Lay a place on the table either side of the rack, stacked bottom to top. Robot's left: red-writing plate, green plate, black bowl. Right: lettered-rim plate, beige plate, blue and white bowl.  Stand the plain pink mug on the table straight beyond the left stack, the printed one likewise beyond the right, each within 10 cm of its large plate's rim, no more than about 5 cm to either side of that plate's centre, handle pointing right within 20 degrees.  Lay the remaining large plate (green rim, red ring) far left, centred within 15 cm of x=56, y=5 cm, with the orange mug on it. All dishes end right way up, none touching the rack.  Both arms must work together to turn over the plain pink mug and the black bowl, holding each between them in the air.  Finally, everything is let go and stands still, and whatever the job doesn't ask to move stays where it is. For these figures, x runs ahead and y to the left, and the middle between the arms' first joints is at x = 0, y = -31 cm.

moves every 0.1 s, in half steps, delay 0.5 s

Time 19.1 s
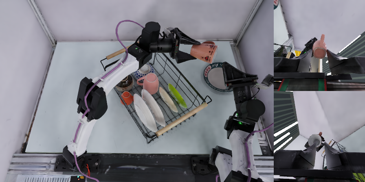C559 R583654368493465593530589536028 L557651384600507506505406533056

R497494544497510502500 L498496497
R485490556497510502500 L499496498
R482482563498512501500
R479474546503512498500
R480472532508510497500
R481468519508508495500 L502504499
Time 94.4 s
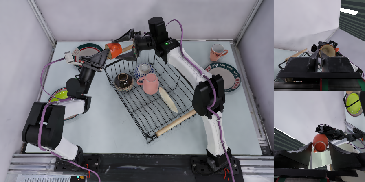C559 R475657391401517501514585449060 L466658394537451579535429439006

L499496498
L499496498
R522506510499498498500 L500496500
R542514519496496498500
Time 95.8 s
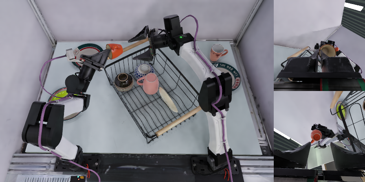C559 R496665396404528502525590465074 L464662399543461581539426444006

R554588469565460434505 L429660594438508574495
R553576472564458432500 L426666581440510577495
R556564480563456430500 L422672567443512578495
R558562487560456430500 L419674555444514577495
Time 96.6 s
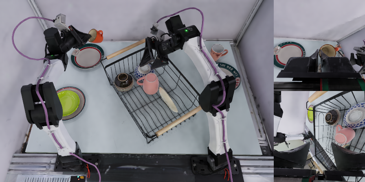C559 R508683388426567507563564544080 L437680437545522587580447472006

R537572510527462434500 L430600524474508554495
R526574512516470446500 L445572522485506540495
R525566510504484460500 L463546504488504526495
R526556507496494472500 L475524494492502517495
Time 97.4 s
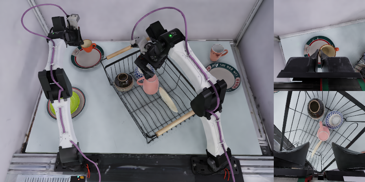C559 R512692388462590521551501586084 L419712456525564573596490475006

R517532497491502489500 L493506493
R512526497493504493500 L492504495
R509512499495502496500 L494500499
R506504499 L494500499
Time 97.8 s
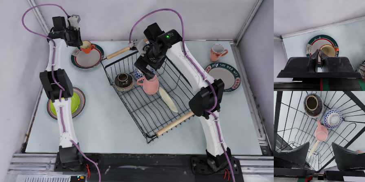C559 R514694389466592521550498587084 L418713455524566571596493475006

R503504498
hold
hold
hold
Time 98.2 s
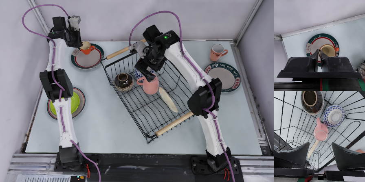C559 R515697389470593519550499586084 L417714454523567570596494474006

hold
R488516515508498505500 L501508513513500499495
R476534529512496509500 L499518524524502501495
R477554528511494507500 L500536514521502499495
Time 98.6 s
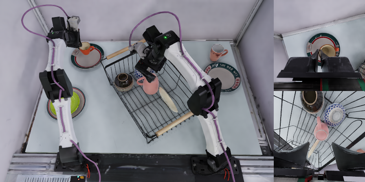C559 R515698388470594518550499586084 L417714454523568570596494474006

R478546525514494510500 L497514511521502499495
R482528521514494510500 L499474517523500500495
R487514513514496510500 L504484507514502500495
R489492509514496510500 L507492503509502499495
R490484504511498510500 L508500497
R492472505511498510500 L508500495
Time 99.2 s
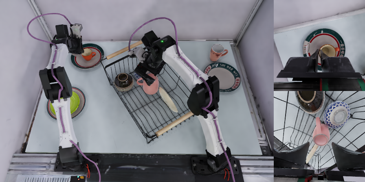C559 R515710390472595515549501587084 L416726454523567571597493475006

R490466504511498510500 L507502493
R492464503510498508500 L506502491499502498521
R494464501510498508500 L506502491499502498521
R494464501510498508500 L506502491499502498519
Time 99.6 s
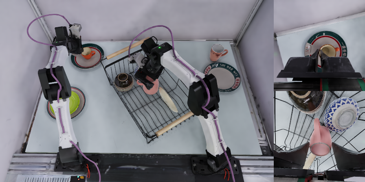C559 R515717390472595515549501587084 L416725455523563574596495474006

R494464501510498508500 L508502490
R494466501509498506500 L506498491
R494476501506498506500 L505490497
R496492500 L504482500
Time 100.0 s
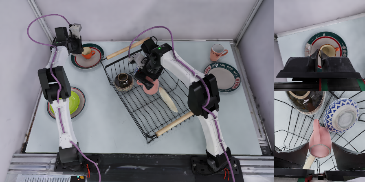C559 R514718390472595515549500587084 L416725456523563574596495474024

R497506499498498501460 L503460498502500499500
R499510498497500499460 L505446492496500498500
R502510499497500499460 L505416478497502492500
R502510499499500498460 L508390467500502486500
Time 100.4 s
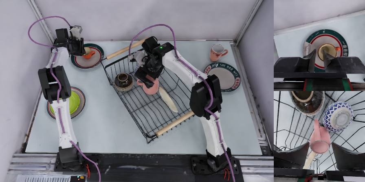C559 R514712391469593520549497587084 L416728454524564573596494474026

R502510499497500499460 L535376436501504457500
R501510497496500498460 L558372415500504432500
R502488492497500502490 L574390393493506413500
R500464486500500507490 L584400396491508406500
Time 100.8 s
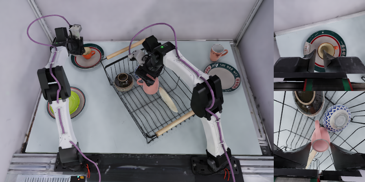C559 R514712391468592520548498588071 L416723454524564573596494474026

R496432482502500515490 L585406398489510403500
R491400478505500523490 L584402396489512403500
R476360477504504545490 L580390394488514404505
R463324483507510564490 L577380393488516404505
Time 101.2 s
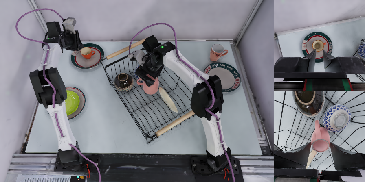C559 R514712391468592520548498588071 L422703442538555574592473472026

R453322496501518582490 L581376391484520409506
R449332508497526594490 L583382387480524411500
R445364518487528597490 L589398386472528416500
R443394519477526596490 L597412383467530420500
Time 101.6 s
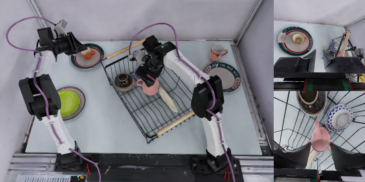C559 R512707387461591517547504588071 L435687422563534570567431472028

R444402520470522596490 L597434390463530429500
R443392521471520598490 L601450397462530434500
R451370519472518600490 L578474425463524448500
R457348515475514600490 L557494451462516458500
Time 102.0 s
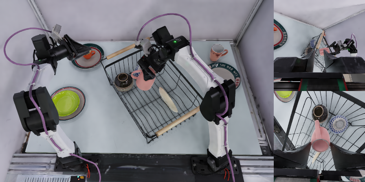C559 R509692387438576520554522581071 L444672406576512564536410474032

R463332513477510599490 L529500482471508473500
R471328511476508595490 L513502499481502484500
R473340505477504587490 L505498508489500490500
R472352501475504581490 L503504512491498494500
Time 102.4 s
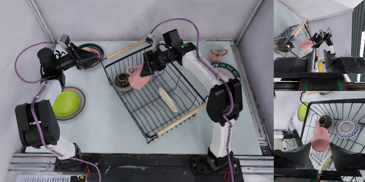C559 R505694389419556518554558562071 L460665388586495551502401487032

R465376493477500566490 L504508514492498495500
R461402487478498551490 L504512514491498496500
R469422488489496535490 L502514515492498498500
R476442491497496525490 L501514516492496498500
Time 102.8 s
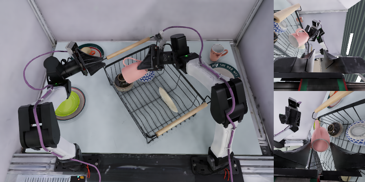C559 R501687392406527522534585539071 L463664384588491547492400495032

R482456494502496518490 L498514515493496497500
R488462500506498513490 L500512514494496499500
R491466501509498511490 L499510510
R492468503510498508490 L499504503
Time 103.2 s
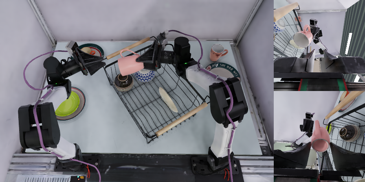C559 R498677392403508523513596523071 L464663383588490547491400496032

R492470503510498508490
R494474501509498506490
R494476501509500506490
R497478502509500504490
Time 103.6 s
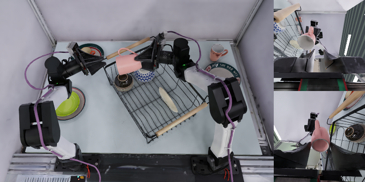C559 R497676391403505523510597521071 L463665385587491548490401499032

R498482504507500503490
R500488504
R500494504
hold
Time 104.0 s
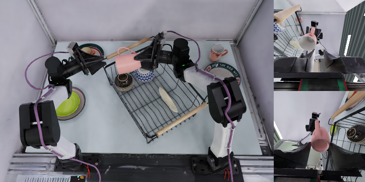C559 R496675391402502522507597522071 L463665385587491549490401499032

R501506502
R502506503
R501504502
R501504502
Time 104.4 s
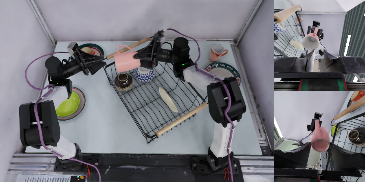C559 R496672391402500521505596526071 L463665385587491549490401499032

R501504502
R501504502
R501504502
hold
R501504502
L520502513493498500500
L540506527486496497500
L561504533485496498500
L568496538489496497500
L558488537494494499500
L547484534500494500500
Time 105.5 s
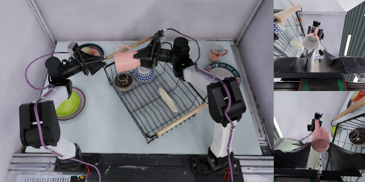C559 R496672391402500521505597525071 L463666385587491549490400500032

L534484528503494501500
L526484524504496500500
L515486521506496499500
L507486519504498500500
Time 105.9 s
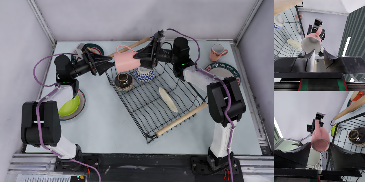C559 R496672391402500521506597525071 L474667387588494547489401508032

L503484517506498499500
L502482515506498499500
L502482515506498499500
L502482515506498499500
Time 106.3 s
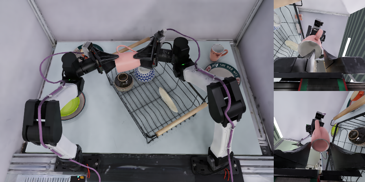C559 R496672391402500521506597525071 L479667388587495548490401509032

L503484512506498499468
L501490506504500500468
L501494502504500500479
L502496499503500501495
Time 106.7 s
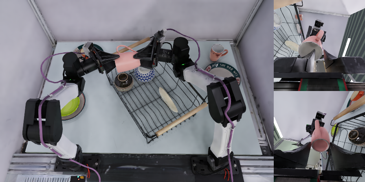C559 R496672391402500521506597525071 L479667389587495549490401509032

L502496499503500501495
L502496499503500501495
hold
hold
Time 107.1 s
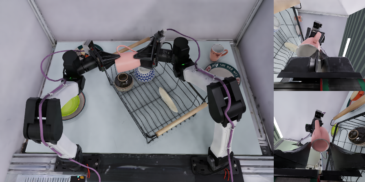C559 R496672391402500521506597524071 L479666391587494549489401507006

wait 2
R500500500502500499515
R500500500500500500515
R500500500500500500515
L497496499
L496496500
L496496500
L496496500
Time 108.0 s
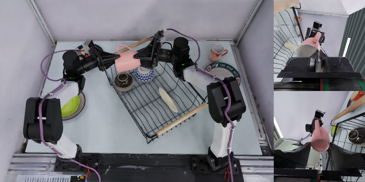C559 R496672391402500521505597525083 L480666390587494549490401505005

R522500498499498498500 L496496500
R544498499 L497496499
R578506496497496495500 L499504498496502500495
R606512493495498492500 L501510497492502503495
R607526483504502476500 L484508505495502515495
R591540472512502462500 L467500511500502526495
R536564471526502444495 L436470526517502539495
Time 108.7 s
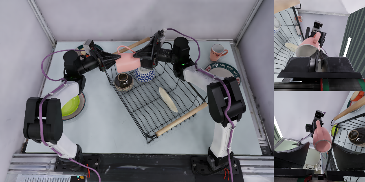C559 R497672391402500520505597525085 L480666390587494549490401505005

R495588477535502431495 L410446537532500548495
R455606492540502421493 L392438541544500555495
R432618497541502414500 L389448541547502560495
R428622502539500407494 L389490538540506565495
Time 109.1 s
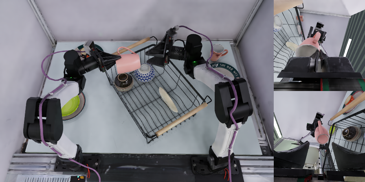C559 R513671394403505525512595530085 L479668392587500549494401510005

R435630512537500404500 L390526535533508569495
R448640518533504402494 L394568523528516575495
R459640518532506400500 L397590512524520580495
R461630513534506403494 L407616494519528584495
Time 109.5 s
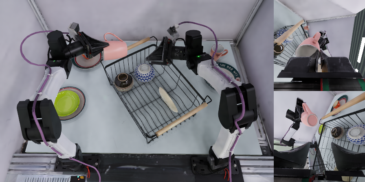C559 R507677392408526530538578550078 L463652402582508557519403486005

R458616512536506407500 L415632480517534588495
R461598505529504425500 L426642461510544588495
R465584501522502441500 L432642451506552586495
R494566499510502459500 L436634443501560582495
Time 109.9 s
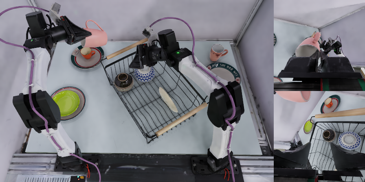C559 R492688395423551538561544565071 L444654413575525561552421469005

R514548500504504472500 L436626439497562579495
R524534501499504479500 L433614438495564576495
R522528498498504485500 L433604441493566575495
R518528496494502487500 L437596447489566570495
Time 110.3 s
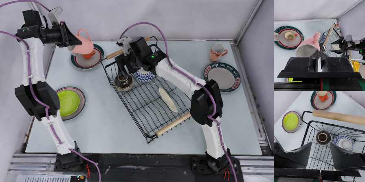C559 R479699395441565548569510572068 L431674414564553555576452457005

R518528496494502487500 L438596454486564568495
R514526496494502490500 L456586459482554551495
R510522496496500493500 L477576463480544536495
R505516497 L494552468481532519495
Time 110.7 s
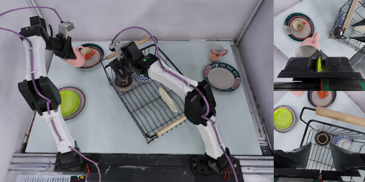C559 R478701395446567551570502571068 L421692408550578539576482438005

R502508499 L503536470484522508495
R502506499 L508522471487514501495
R502506499 L511516472489510497495
R502506499 L513514471488508496495
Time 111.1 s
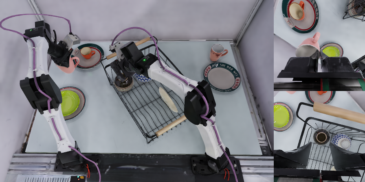C559 R480703395450571550570500571068 L411704405530592526562502421005

R502506499 L515514472488508496495
R502506499 L515510474490506495495
R500504500 L513506480492506495495
L510500486495504496495
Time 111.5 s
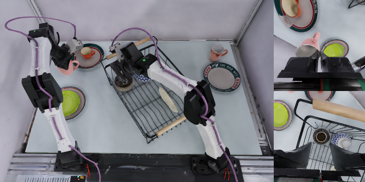C559 R480704395450571550570500571068 L409705405527593524558504419005

L507496493
L505494497
L506494501
L504494502
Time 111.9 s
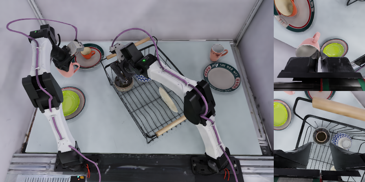C559 R480705394450572549570500571068 L410708402528594518556500417005

L504494502
L503494501
L501494502
L501496502
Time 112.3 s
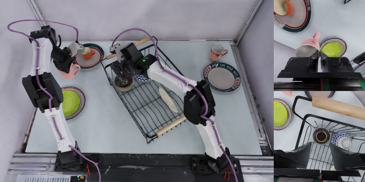C559 R480705394450572549570500571068 L411708402529594517555498416005

L500496500
L498496501
L500496500
L498496501
